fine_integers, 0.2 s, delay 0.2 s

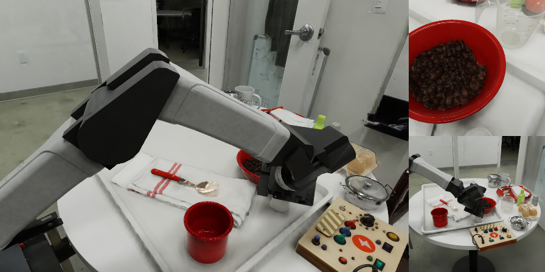R 533 -197 40, 67 38 -64, 49 -87 0, 60. Camera 83 -366 449, 63 59 -50, 70 -71 4
53296,-19689,4025,-25781,-6820,-12013,6048

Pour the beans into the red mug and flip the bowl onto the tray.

49408,-18363,15611,-26965,-7862,-11988,6063
